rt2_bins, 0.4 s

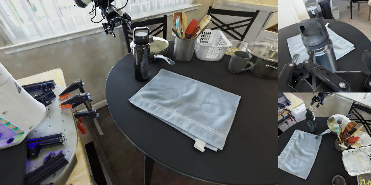R 475 249 240, 2 -94 -35, -97 7 -25, 89. Camera 210 -402 481, 33 65 -69, 87 -49 -4

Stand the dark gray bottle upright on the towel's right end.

0 136 115 94 107 152 165 0
